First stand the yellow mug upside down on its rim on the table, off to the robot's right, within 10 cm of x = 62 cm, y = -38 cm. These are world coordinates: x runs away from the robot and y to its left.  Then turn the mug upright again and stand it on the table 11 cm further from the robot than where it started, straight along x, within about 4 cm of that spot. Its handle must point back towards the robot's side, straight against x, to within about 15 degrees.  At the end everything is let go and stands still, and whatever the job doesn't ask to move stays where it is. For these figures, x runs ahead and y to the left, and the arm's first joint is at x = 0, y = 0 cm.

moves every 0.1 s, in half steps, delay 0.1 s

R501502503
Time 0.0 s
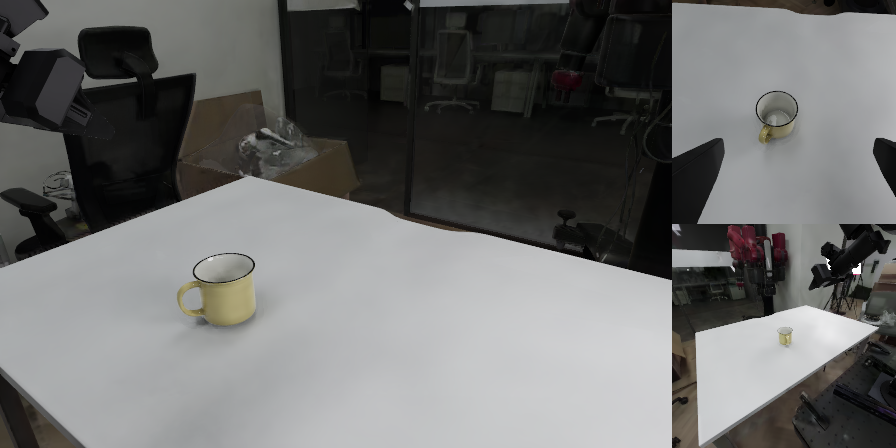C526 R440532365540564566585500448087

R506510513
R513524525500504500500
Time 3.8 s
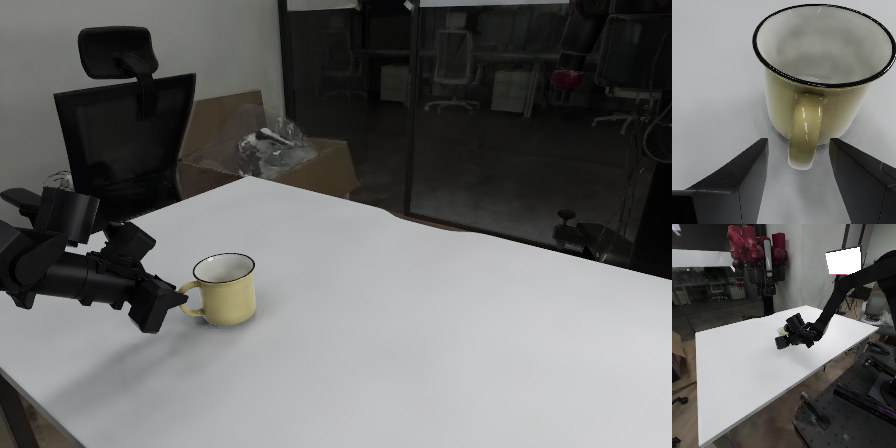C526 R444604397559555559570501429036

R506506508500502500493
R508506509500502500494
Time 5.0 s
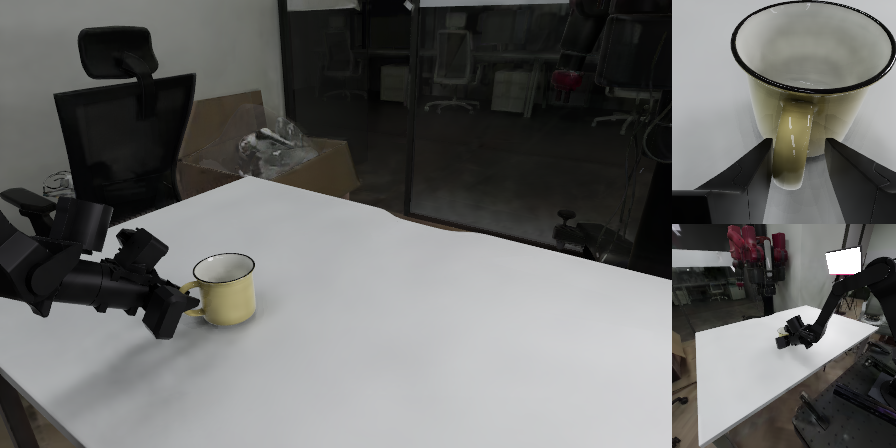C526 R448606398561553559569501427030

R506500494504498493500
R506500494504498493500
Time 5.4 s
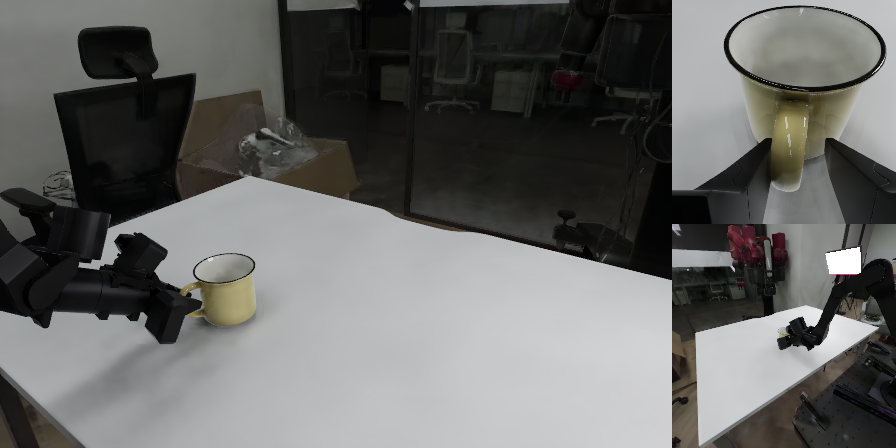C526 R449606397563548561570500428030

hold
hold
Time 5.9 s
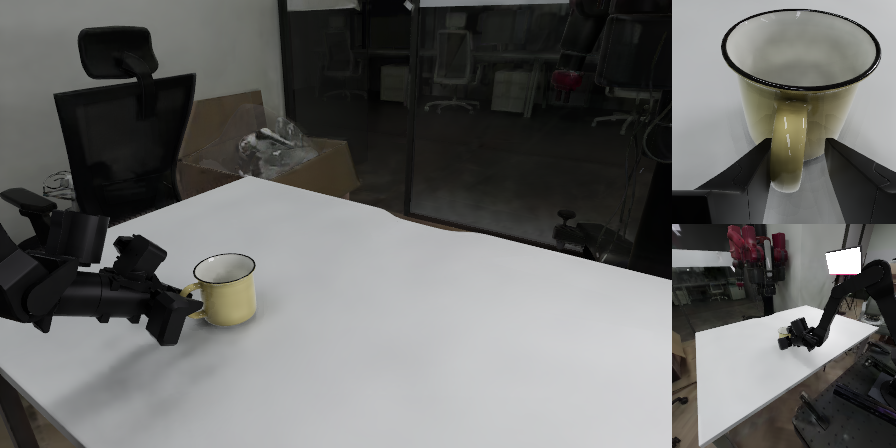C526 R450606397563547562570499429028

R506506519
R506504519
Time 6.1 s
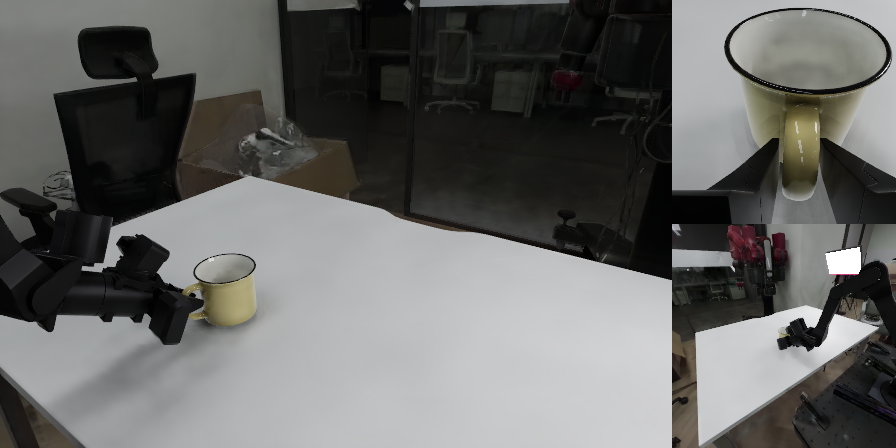C526 R450607398563547562570499429023

R504502514500500500493
R504500508500500500493
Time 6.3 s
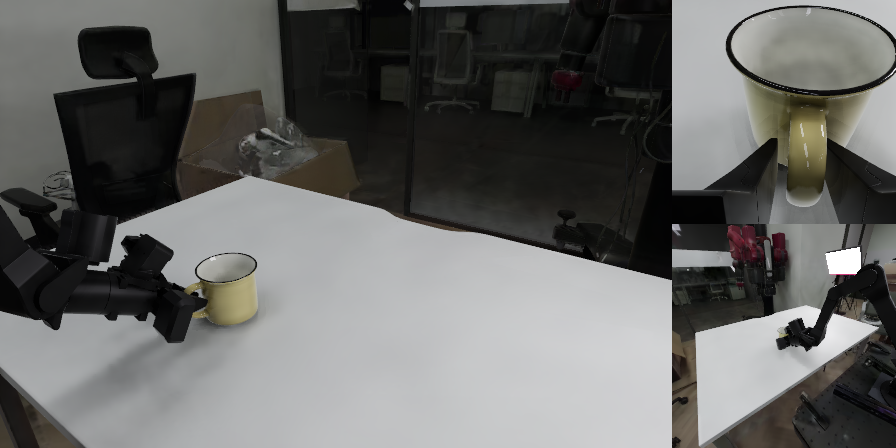C526 R451607400563547562570499429021

R503498503500500500482
R505498504500500500484
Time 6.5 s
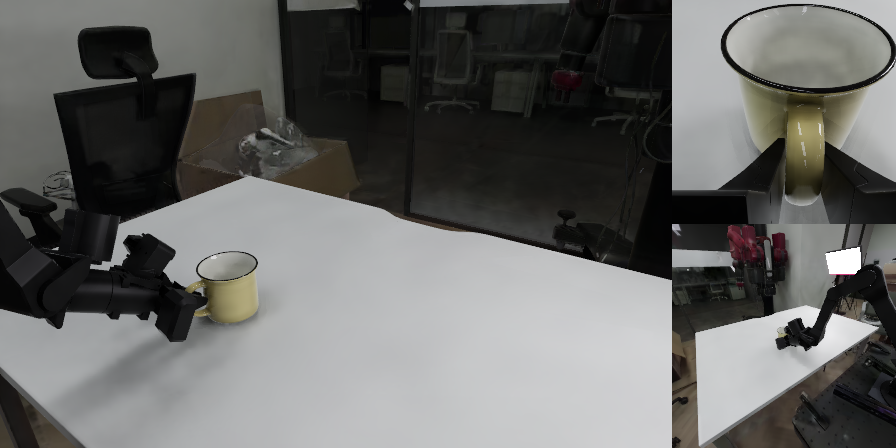C526 R451608400563547561570499428013

R503500503500500500490
R502500501500500500491
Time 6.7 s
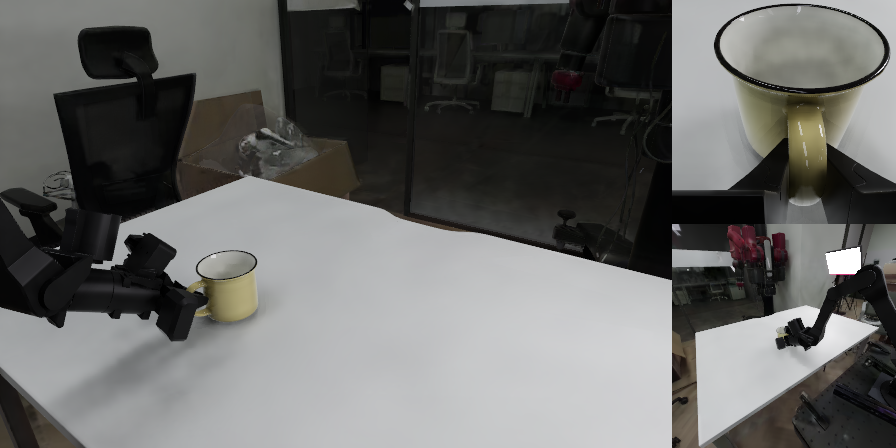C526 R452608400563547561570499428010

R499494502500500500491
R500490500
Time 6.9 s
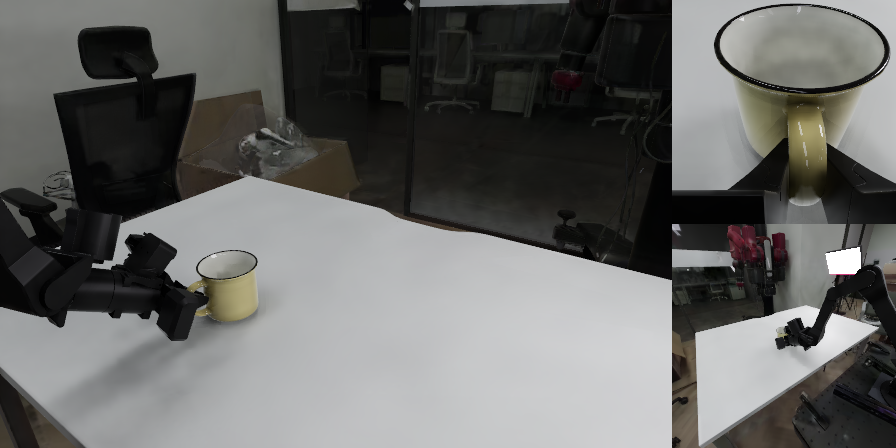C526 R452608401563548561570499428010

R500476500506500496491
R504464499509500491491
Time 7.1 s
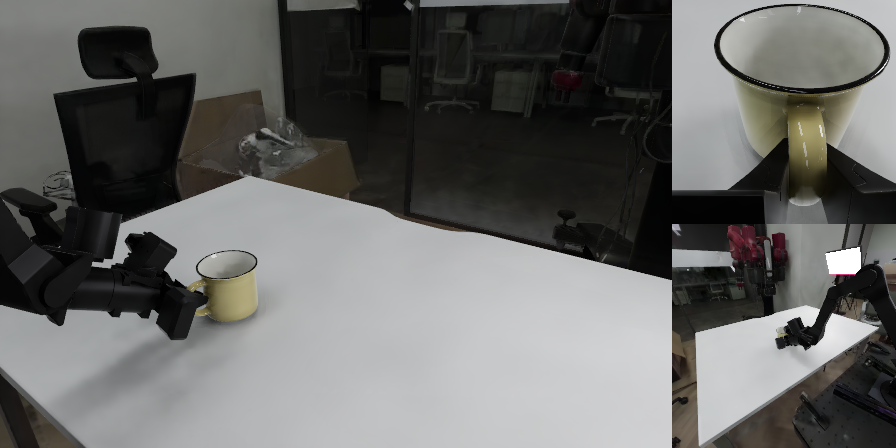C526 R452607400563548561570499429010

R508454501513500485491
R513446498516500482491
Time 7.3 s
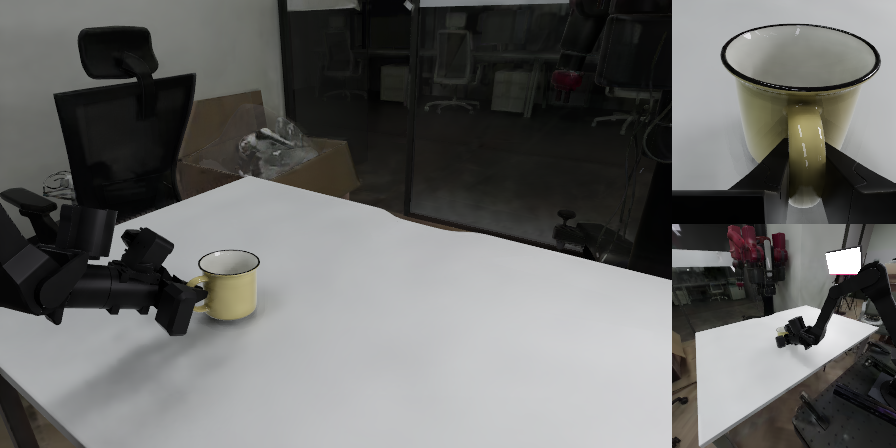C526 R452604400565543563570499429010

R523440495520502479491
R534432492522504478491
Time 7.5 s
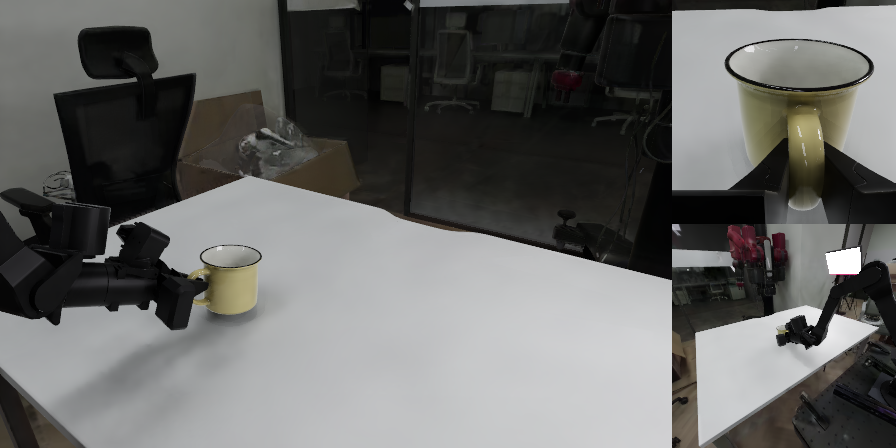C526 R453599400567536565570498429010

R523454495547514518491
R509480499573524558491
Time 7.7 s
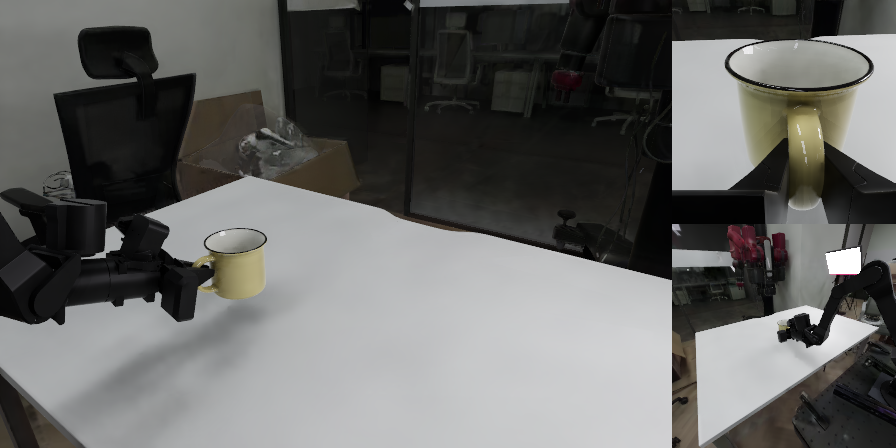C526 R457593400570527566568502427010

R499496502588526578491
R499494502587528575491
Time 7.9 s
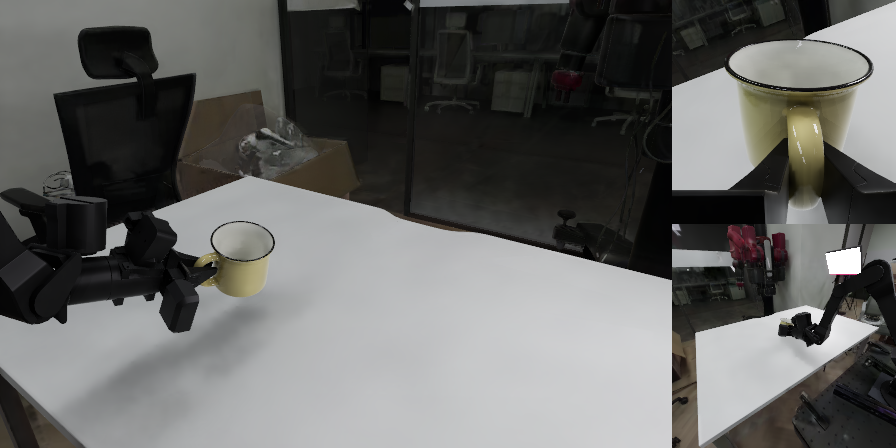C526 R457593399571526566556538426010

R502494501587528575491
R501492503588526578491
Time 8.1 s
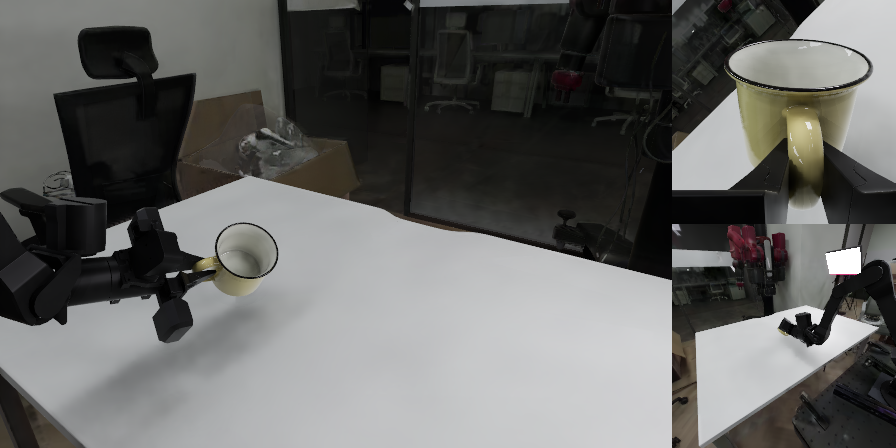C526 R457593400571525566534570437010

R501494503588526578491
R502494501586528577491
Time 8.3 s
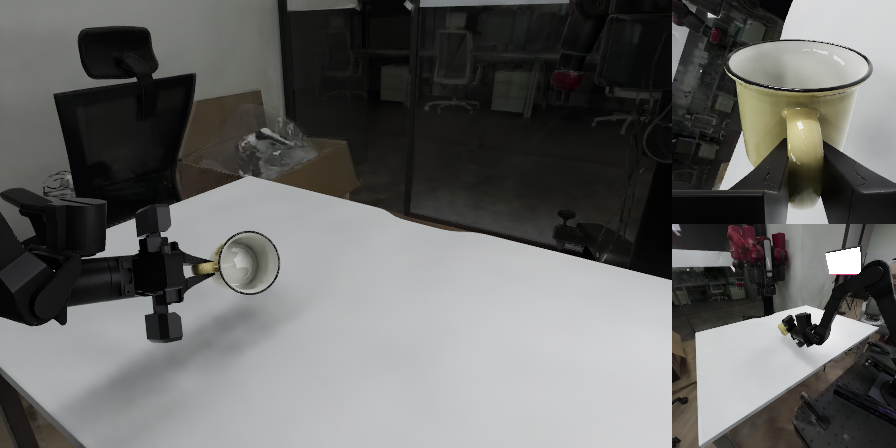C526 R457593400572525565506591459010

R500492500553516545491
R499492502518506515491
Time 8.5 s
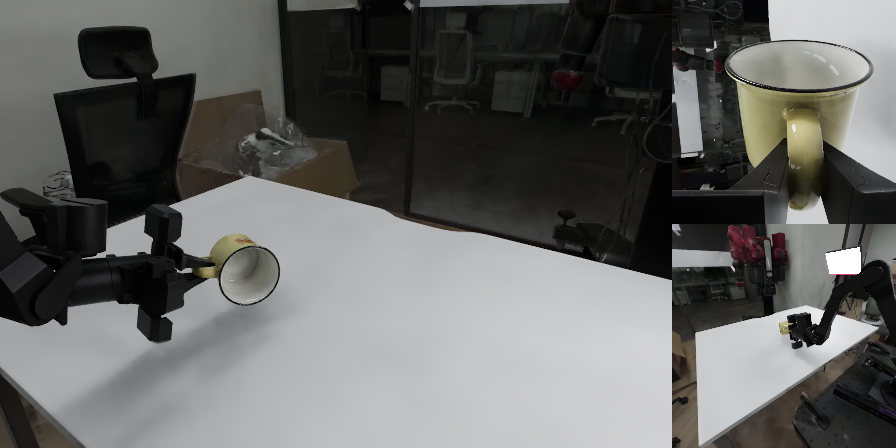C526 R457593400573525564480597485010

R499494502
R501494503
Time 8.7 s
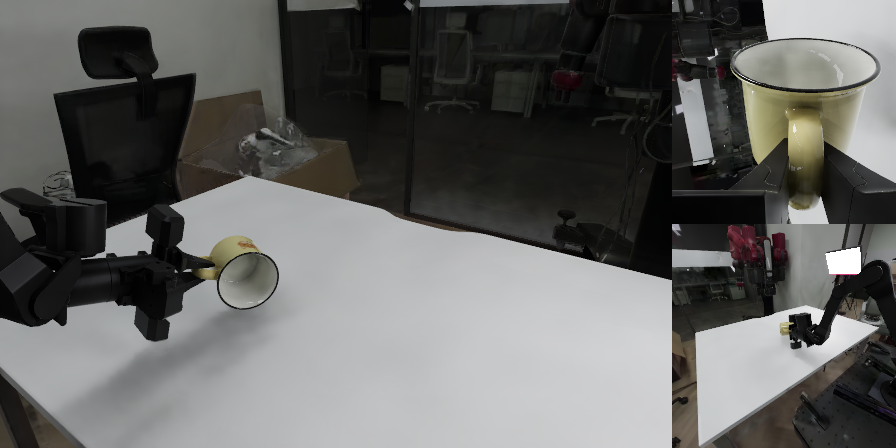C526 R456593400573525564478597488009

R501492503
R501492503
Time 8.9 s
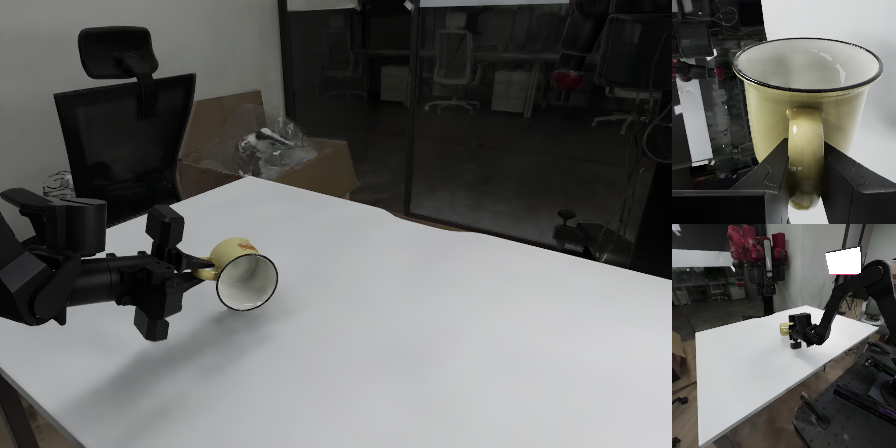C526 R456593400573525564477597488009

R499494502
R502496501
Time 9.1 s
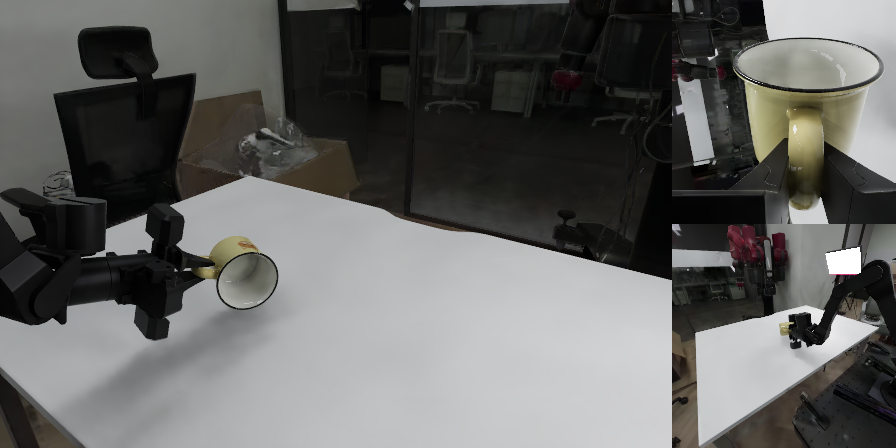C526 R456593400573525564477597488009

hold
hold
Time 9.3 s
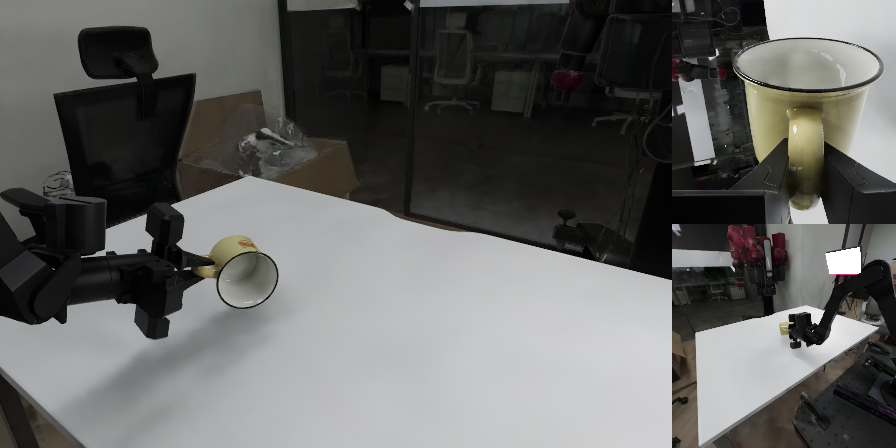C526 R456592400573525564478597488009

R506500502
R525500506502502501491
R553502511503504503491
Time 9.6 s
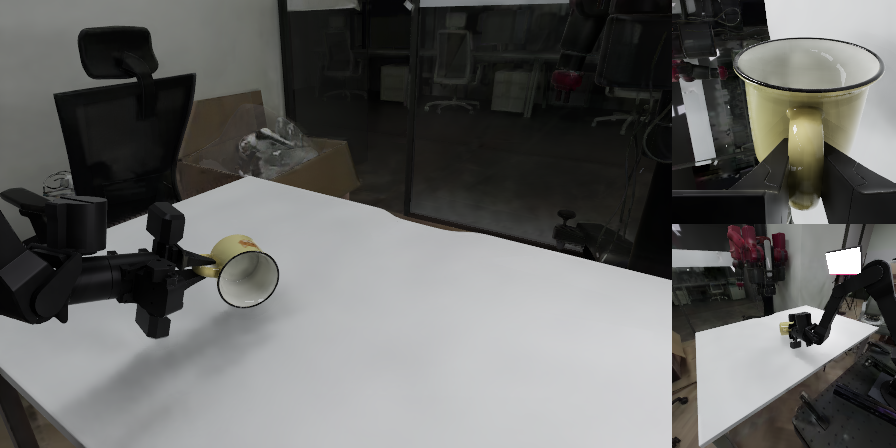C526 R457592401573524564478597489009

R580502514505506504491
R604502511505508504491
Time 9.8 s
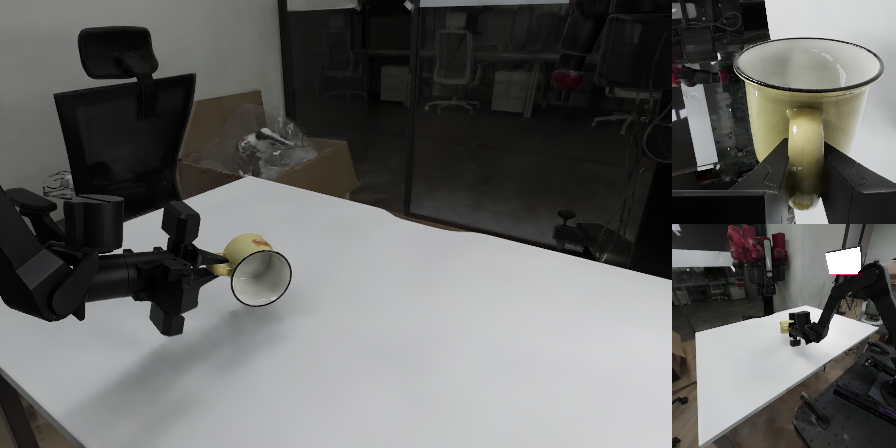C526 R464593402574524563476597491009

R625502506507508504491
R643502495508510507491
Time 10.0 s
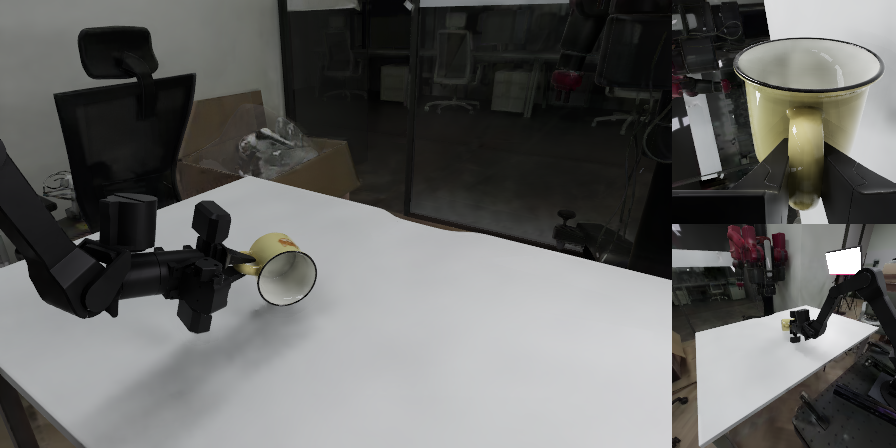C526 R475593403576524561475597493009

R656506482508512507491
R664504468508512507491
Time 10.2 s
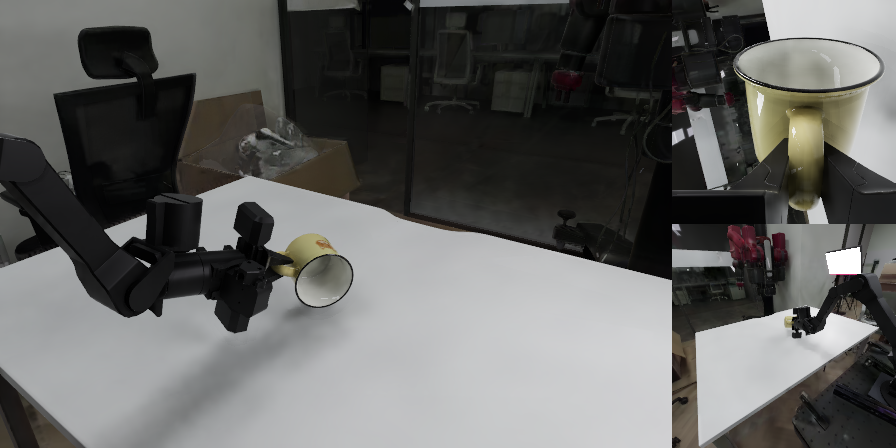C526 R490594402577524559472596498009

R666504450509512505491
R663500434511512506491
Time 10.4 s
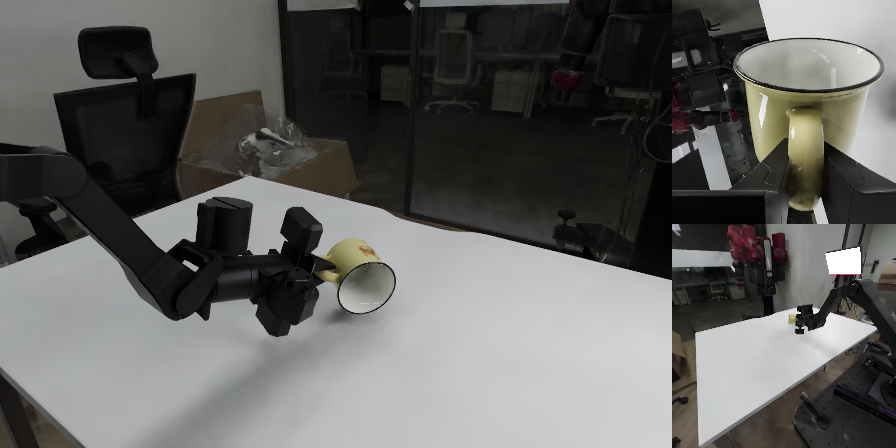C526 R506595399580524555470595502009

R655498421511512504491
R640500414509510503491
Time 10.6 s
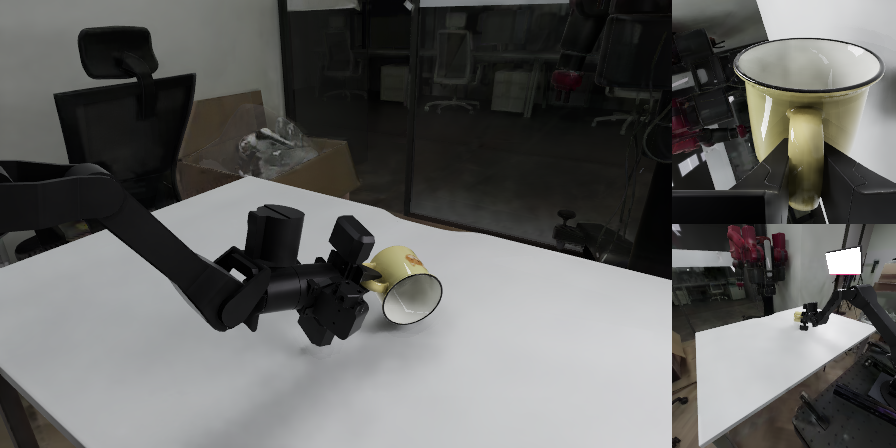C526 R523595392582524553468594507009

R622502412508508503491
R604500416508508503491
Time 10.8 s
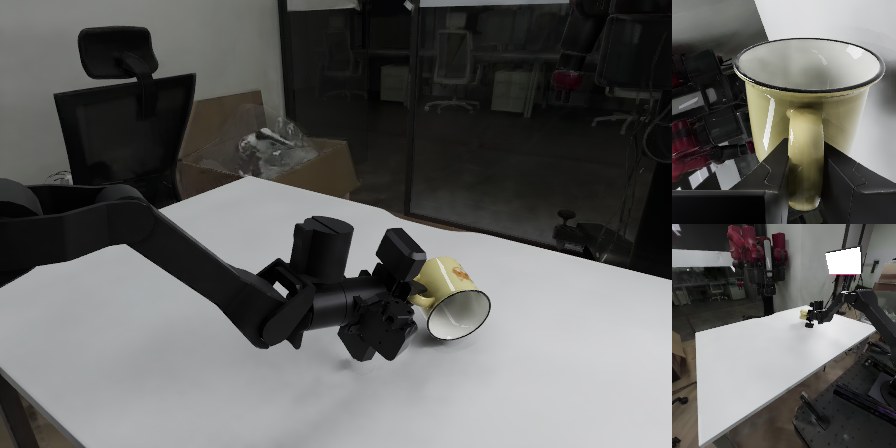C526 R537596383584523550467594512009

R581498428506506502491
R557500443504504501491
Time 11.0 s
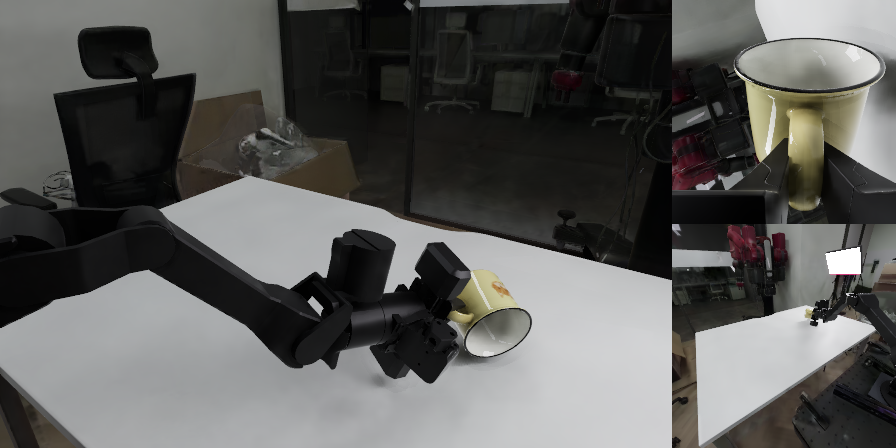C526 R547596374585523548467593515009

R532500466
R513500487
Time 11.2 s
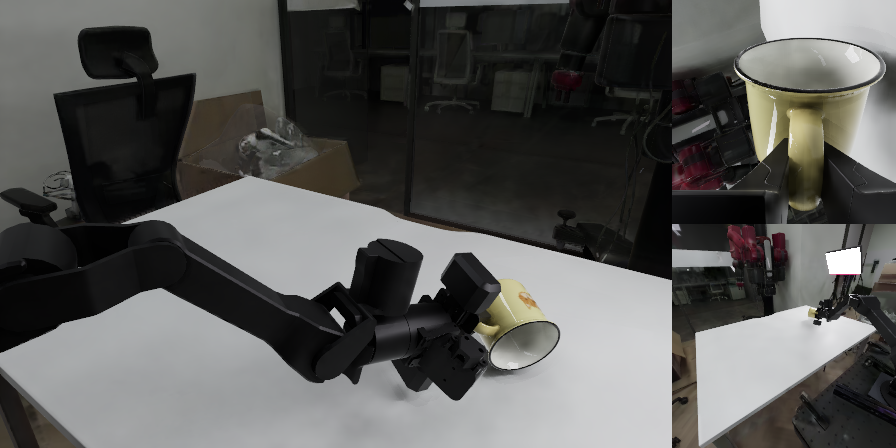C526 R552596369585522547467593517009

hold
R497502503
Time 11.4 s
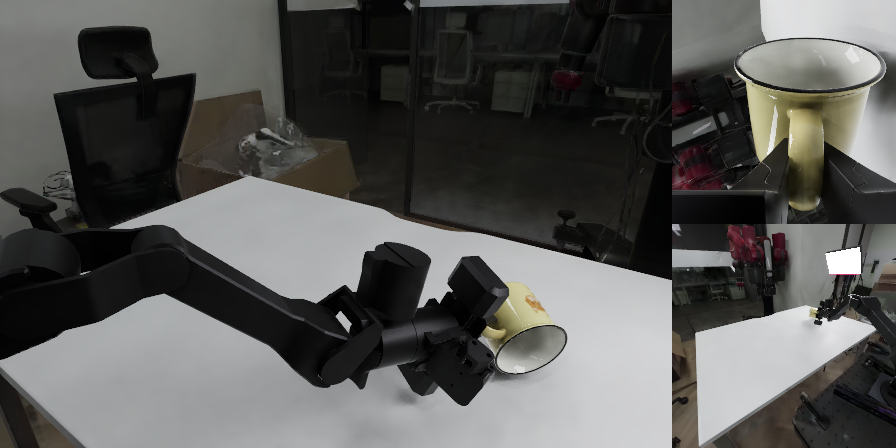C526 R553596368585522547466593517009

hold
hold
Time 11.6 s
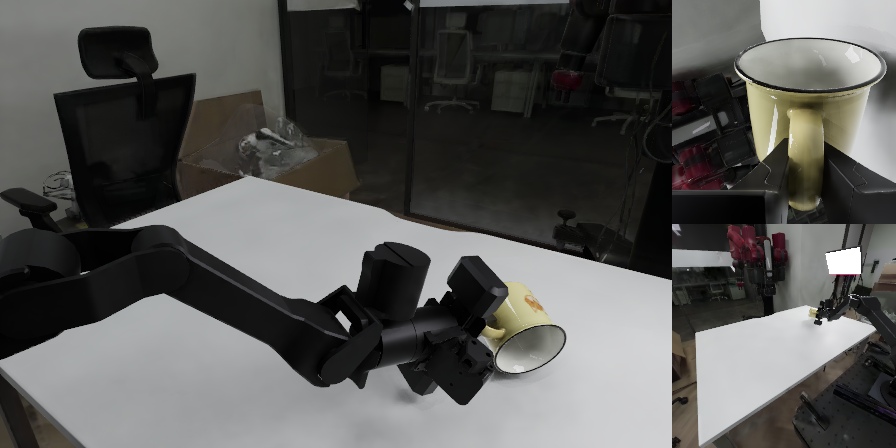C526 R552596368585523547466593517009

hold
hold
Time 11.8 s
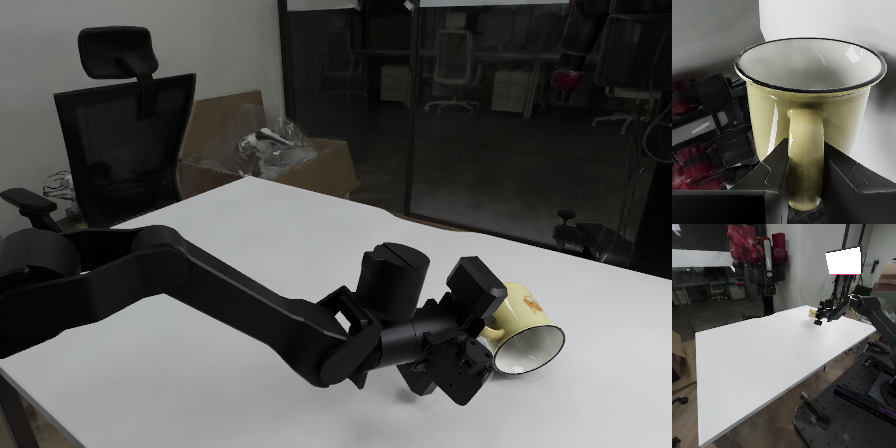C526 R552596368585523547466593517009

R500498500540510524491
R501500498581520548491
R500500500603524559491
